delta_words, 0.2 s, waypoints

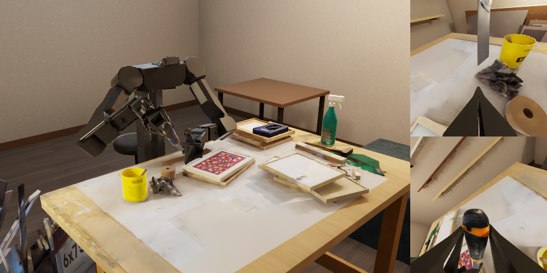R -147 509 1470, 67 37 -64, -71 57 -41, 44. L -82 699 1592, -29 39 -88, -94 8 34, 0. Camera 806, 0 34 94, 100 0 0

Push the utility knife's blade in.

R left 1 down 1 away 1 tipaway 0 close 44 L left 5 up 4 near 8 tipaway 0
